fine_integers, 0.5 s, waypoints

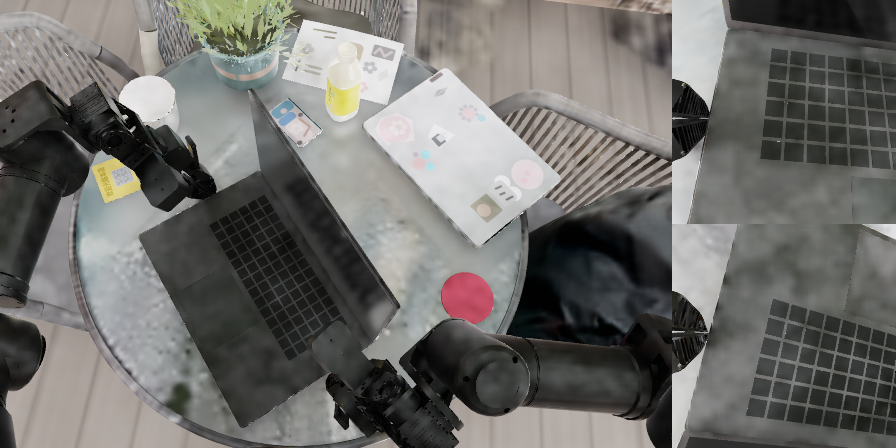R 222 -40 27, 25 31 -92, 71 -70 -4, 0. L 539 176 24, 0 -41 -91, -56 75 -34, 0. Camera 148 0 855, 36 -5 -93, -2 -100 4
22202,-4047,2678,-26791,-11070,-5236,0,53915,17621,2427,8706,-28299,6073,0

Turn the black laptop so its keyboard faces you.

23989,-3736,3781,-26878,-10796,-5934,0,53862,16134,3492,8334,-28275,6625,0
